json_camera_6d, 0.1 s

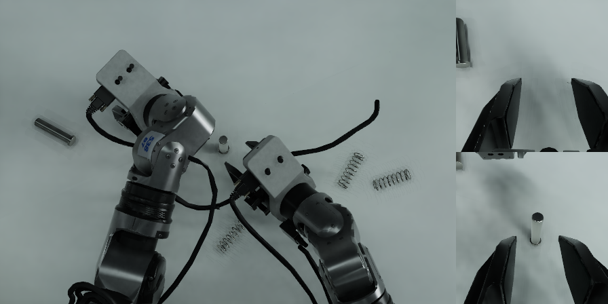R 18 7 914, -61 -49 62, 71 -69 15, 35. L -132 -73 957, -49 -25 83, 66 -73 17, 42. Camera 969, 0 -20 -98
{"right": {"position": [0.018, 0.007, 0.914], "rotation": [-0.352, -0.539, -0.765, 0.711, -0.685, 0.155], "gripper": 0.035}, "left": {"position": [-0.132, -0.073, 0.957], "rotation": [-0.569, -0.632, -0.526, 0.660, -0.733, 0.167], "gripper": 0.042}}

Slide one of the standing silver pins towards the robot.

{"right": {"position": [0.017, 0.006, 0.916], "rotation": [-0.352, -0.539, -0.765, 0.711, -0.685, 0.155], "gripper": 0.034}, "left": {"position": [-0.132, -0.073, 0.957], "rotation": [-0.568, -0.632, -0.527, 0.660, -0.732, 0.168], "gripper": 0.040}}
